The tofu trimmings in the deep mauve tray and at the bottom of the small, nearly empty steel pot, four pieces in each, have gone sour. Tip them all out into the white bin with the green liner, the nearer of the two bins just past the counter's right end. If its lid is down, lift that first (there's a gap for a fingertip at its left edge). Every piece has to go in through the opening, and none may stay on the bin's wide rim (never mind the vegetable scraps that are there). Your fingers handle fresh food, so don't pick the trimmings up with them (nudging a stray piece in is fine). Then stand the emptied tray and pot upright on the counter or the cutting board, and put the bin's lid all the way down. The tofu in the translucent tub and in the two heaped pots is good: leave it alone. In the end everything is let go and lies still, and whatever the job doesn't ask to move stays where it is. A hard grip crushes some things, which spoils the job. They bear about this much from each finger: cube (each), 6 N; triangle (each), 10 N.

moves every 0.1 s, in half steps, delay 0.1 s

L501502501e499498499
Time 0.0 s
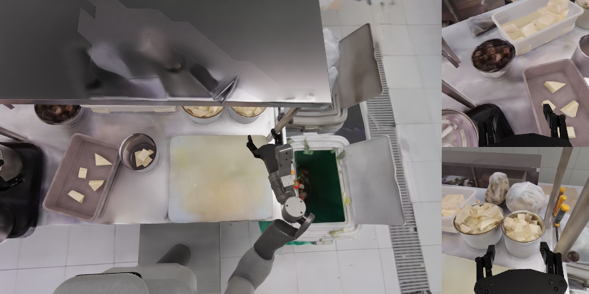C576 R542707315475525593596497526072e529735195 L353709285529558576593503462072e354714172

L506510502499504501500e493488493
L513520506496508502500e484476488
L516532509493508502500e476464484
L520542510492510501500e473454482
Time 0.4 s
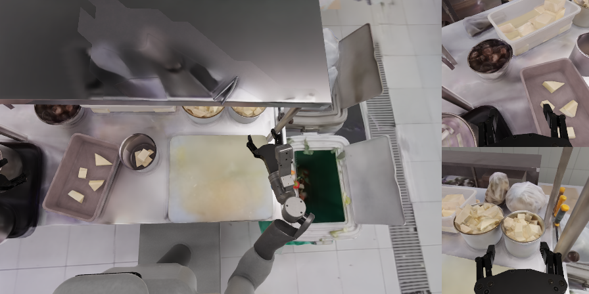C576 R542707315475525593596497526072e529735195 L355712287532559574591503459072e352710171

L525550511490510496500e469448483
L526556510488508495500e468442488
L526562510487504494500e468438491
L525568508487502491500e469438496
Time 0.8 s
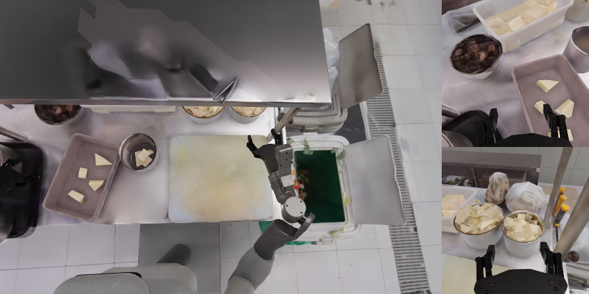C576 R542707315475525593596497526072e529735195 L361720290538561569589497454072e346700168

L521570503485498490500e472442502
L516570500484494488500e475446507
L511566499484492491500e479452511
L505560497485490492500e484462512
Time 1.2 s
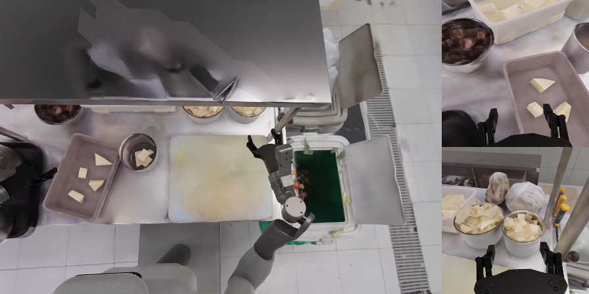C576 R542707315475525593596497526072e529735195 L365733291541564565589486457072e341689168

L504546496490492494500e489472509
L501530496493496496500e493484507
L500514497e496492504
hold
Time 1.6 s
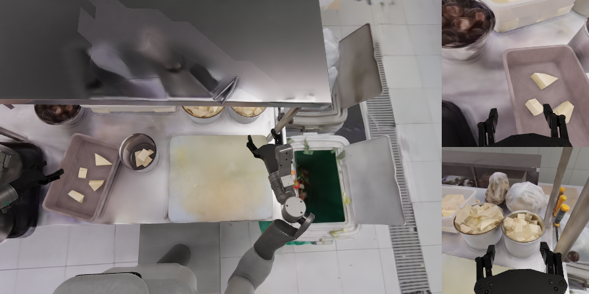C576 R542707315475525593596497526072e529735195 L366740291541566563590479462072e338684170

hold
hold
hold
L501504501495494506465
L504510504489488509465
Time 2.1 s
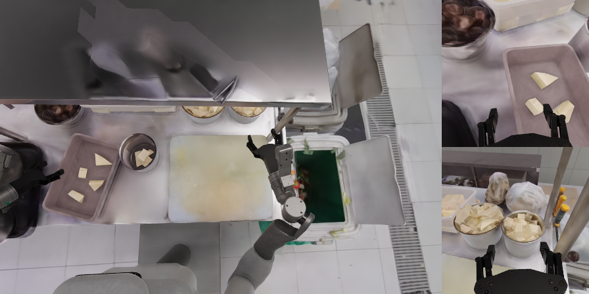C576 R542707315475525593596497526072e529735195 L365741291540567562591480464067e338683171

L513512503487486512476
L513518503485486514494
L513522501492494509500
L508526499
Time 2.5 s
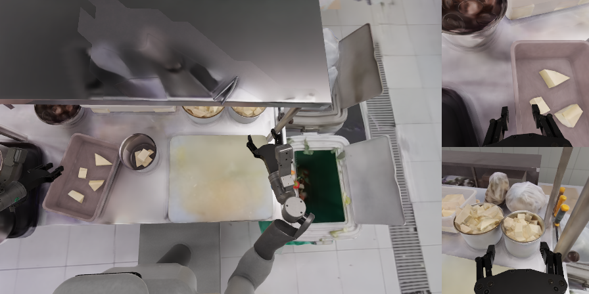C576 R542707315475525593596497526072e529735195 L366745292527576559596485475038e337683174

L501530499
L499530499
L500520497
L500520497
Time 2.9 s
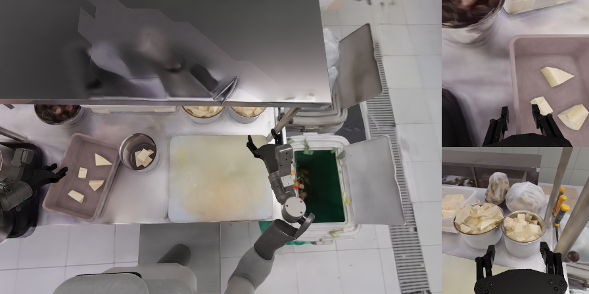C576 R542707315475525593596497526072e529735195 L367750292527576559596485475038e336682175

L500522500
L500526497
L499524499
L499514499
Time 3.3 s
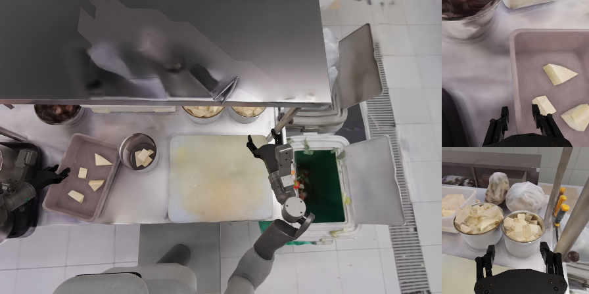C576 R542707315475525593596497526072e529735195 L367754292527576559596485475038e336681176

L499506499499500501462
L500502500500500500462
L501500501500500500475
L500498500500500500495
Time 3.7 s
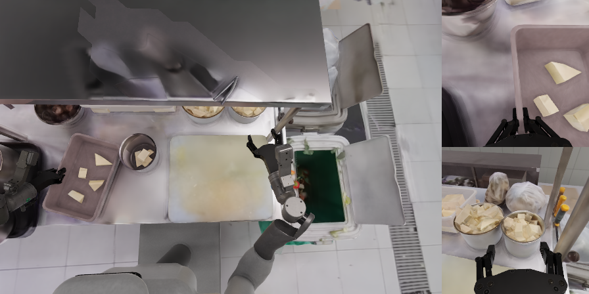C576 R542707315475525593596497526072e529735195 L366755292527576559596485476004e336681176

L503498500
L503500500
L501488501
L500476500
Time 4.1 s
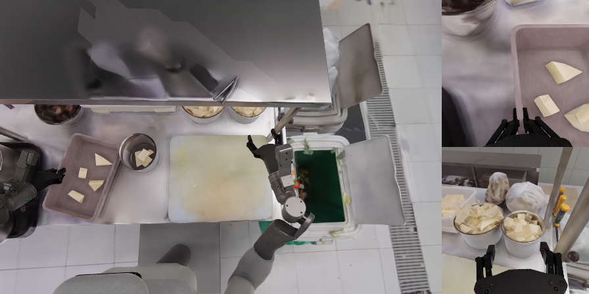C576 R542707315475525593596497526072e529735195 L366755291526577558596486476004e336681176

L500466503
L500466503
L503466503
L503474503
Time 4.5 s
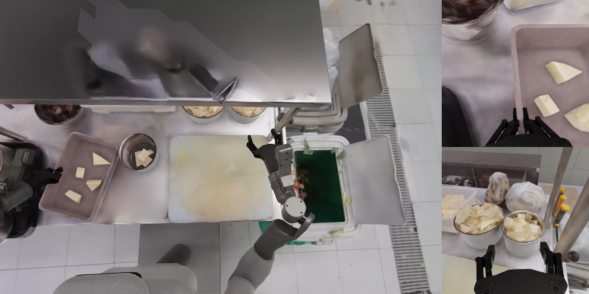C576 R542707315475525593596497526072e529735195 L366750291526577558596486476004e336682175

L500486503
L499494501
L501496501
L501496501
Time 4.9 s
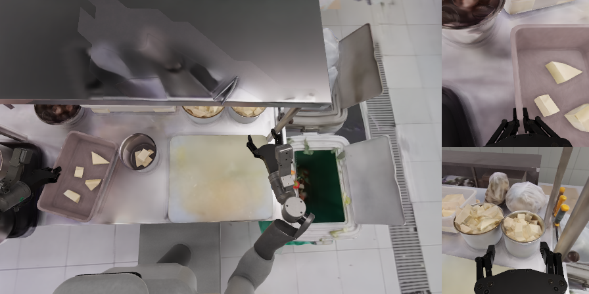C576 R542707315475525593596497526072e529735195 L367747291527577559596485476004e337683175

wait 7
L500498503e500502500
L504490511503496500496e499504504
L507480522504492498496e499506507
L513468530507490498496e499510513
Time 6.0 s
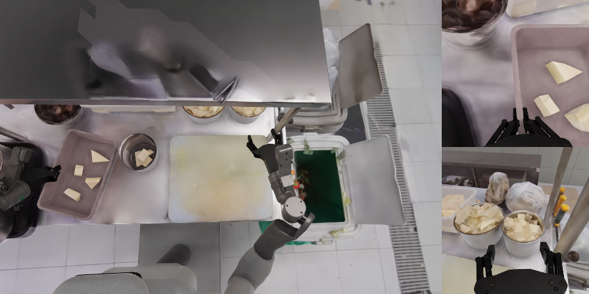C576 R542707315475525593596497526072e529735195 L367746293525576560596485478004e337683175

L518458534508488499496e498512517
L522450536508488499496e500512521
L523446534507488501496e499512526
L523442531506488502496e498512530
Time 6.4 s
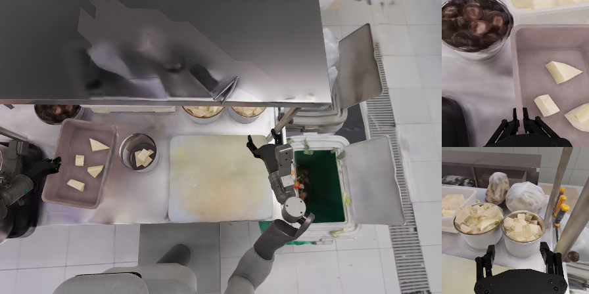C576 R542707315475525593596497526072e529735195 L370737300520573566598485487004e337686179

L526440525506488502496e499512531
L524438518506490505496e499510531
L523442510503492508496e498506533
L523444504501492508496e498504533
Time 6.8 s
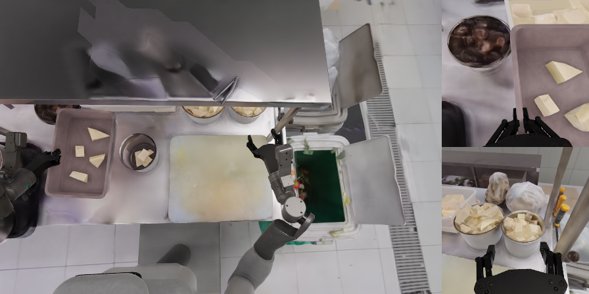C576 R542707315475525593596497526072e529735195 L374726303512571569599488496004e336688185

L520448499501494508496e498502533
L515450495502496510496e497500527
L511458491501498511496e499498526
L508464491499498513496e499496523
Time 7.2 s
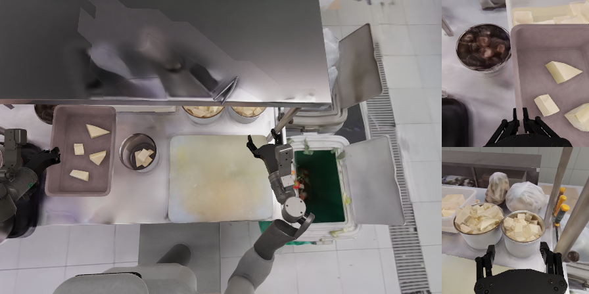C576 R542707315475525593596497526072e529735195 L378717302504573569600493501004e336688190

L505470491501498511496e498496520
L504474493502500510496e499496513
L501486496e499496507
L500494500e499498504
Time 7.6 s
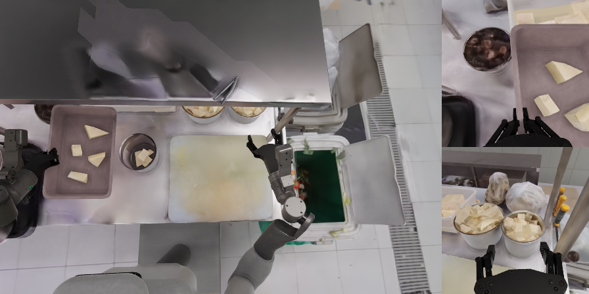C576 R542707315475525593596497526072e529735195 L379712300499573569600500502004e336688194

hold
hold
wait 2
L501500501e500500503
L507506504500500497496e503506505
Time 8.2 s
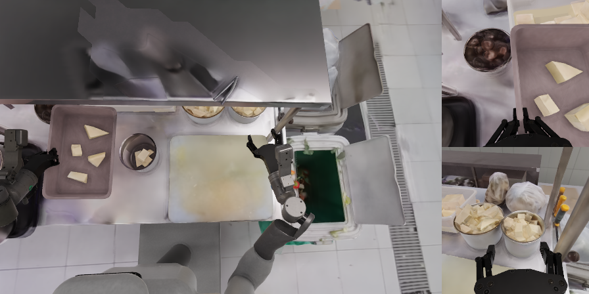C576 R542707315475525593596497526072e529735195 L379712300498573569600500502004e336688194

L522512509499502492496e506516511
L538518512498504487496e510526519
L552520517498508485496e513532528
L568520520497510482496e518536534
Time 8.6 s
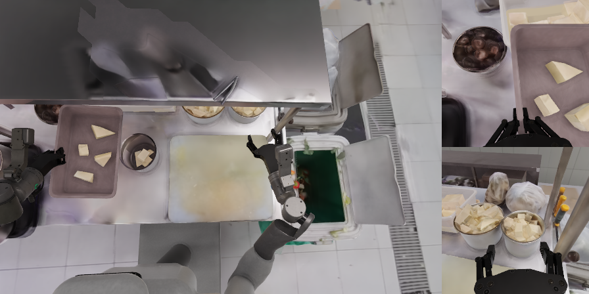C576 R542707315475525593596497526072e529735195 L383714301503573568600496500004e337691196

L588520522499514480496e523538544
L608516523499518480496e526536555
L623512521499522483496e531532565
L639506519500526484496e536526574
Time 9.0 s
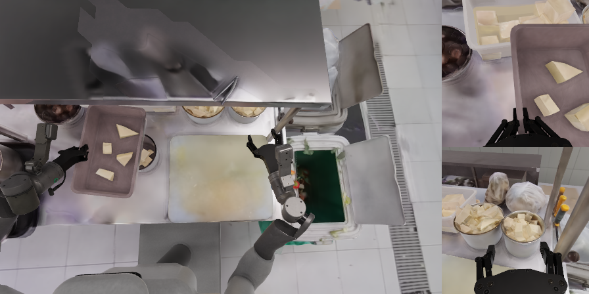C576 R542707315475525593596497526072e529735195 L403719306521573565598482488004e342699207

L651500511501532487496e539518583
L657494503501534493496e544508589
L660490495503536497496e548496593
L658490485504538501496e549484592
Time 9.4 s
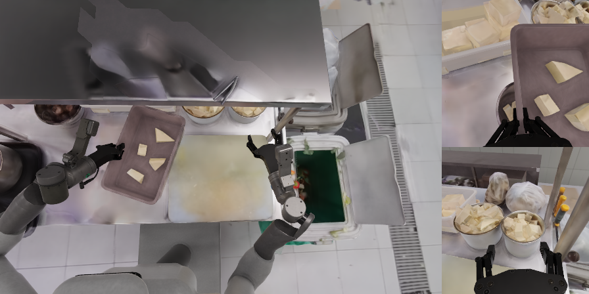C576 R542707315475525593596497526072e529735195 L434719307540571558591475467004e350702223

L647494475507538507496e549474589
L633496471508536512496e550464585
L618502466508534515496e552454580
L601506467511532518496e550448571
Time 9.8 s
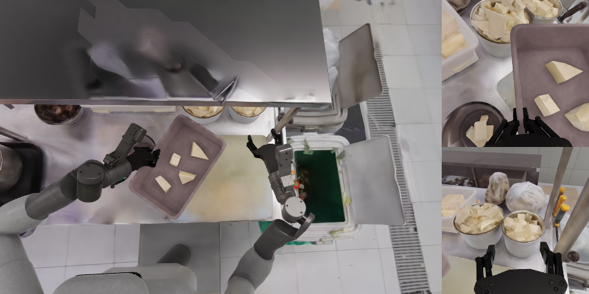C576 R542707315475525593596497526072e529735195 L463719301550571549581482444004e360696240

L582512468511528521496e546448560
L564514473510524519496e541448550
L547516480511520518496e535452539
L530516487509514516496e530460529
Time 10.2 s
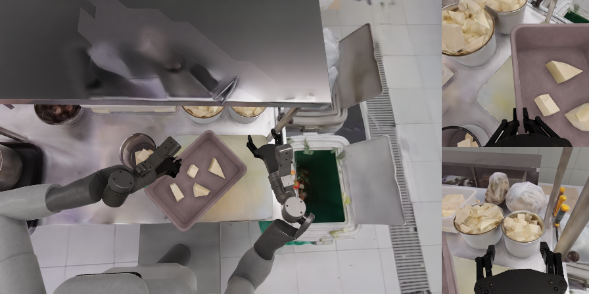C576 R542707315475525593596497526072e529735195 L478721295549575544569497428004e369687252

L521512489505510512496e522470520
L512506495505506507496e513482512
L506502500e506492505
hold
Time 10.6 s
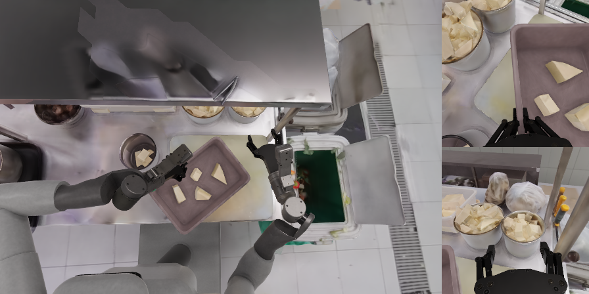C576 R542707315475525593596497526072e529735195 L482724293546577544565505424004e373681255

hold
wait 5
Re505500497
R503498497499498499500e519496490
R504500490498494496500e540492482
